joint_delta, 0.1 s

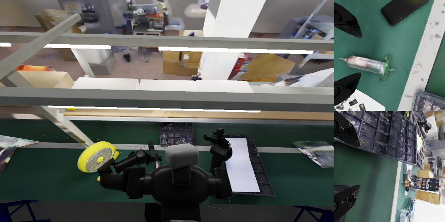R joints -4 -7 -16 -134 37 72 67, 483 -332 226, 78 22 -59, 27 -96 -1, 92. L joints -17 59 -49 -131 135 12 89, 240 178 75, -1 0 -100, 28 -96 -1, 88. Camera -111 77 1307, 62 -1 -78, 1 -100 2

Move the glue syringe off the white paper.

L490484489500495511513501
